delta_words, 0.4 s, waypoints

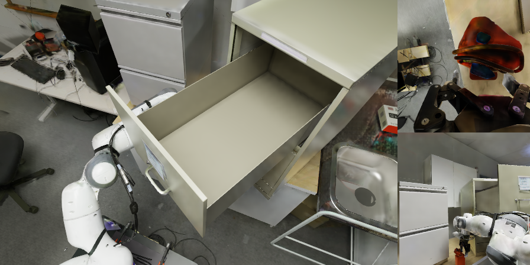R -61 1021 719, -14 99 8, 57 1 82, 79. Camera 1105, 0 81 58, 100 1 0

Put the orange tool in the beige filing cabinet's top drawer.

R right 3 down 6 away 5 tipaway 1 close 1
